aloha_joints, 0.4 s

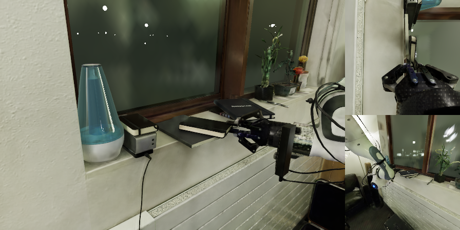R joints -26 26 30 -128 157 121 -89, 703 113 22, 93 36 -1, 1 0 100, 19. Camera 317 683 278, 72 -62 -31, -65 -76 0
[-0.460, 0.457, 0.524, -2.239, 2.742, 2.111, -1.552, 0.21]

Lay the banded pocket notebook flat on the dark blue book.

[-0.491, 0.276, 0.563, -2.278, 2.754, 2.204, -1.446, 0.00]
